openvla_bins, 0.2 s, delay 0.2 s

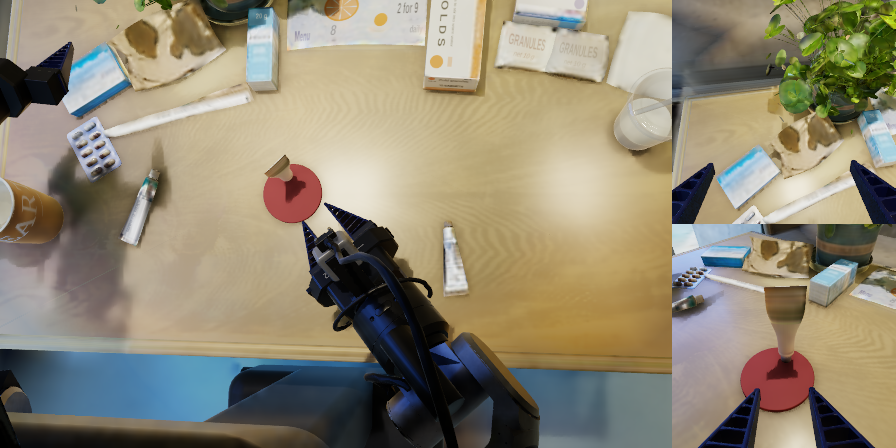R -24 -9 789, -54 -66 52, 76 -64 -2, 37. L -350 -202 667, 19 -72 67, 98 13 -14, 103. Camera 846, -13 -13 -98

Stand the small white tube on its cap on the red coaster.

136 129 126 114 120 139 94 128 128 128 128 128 128 255
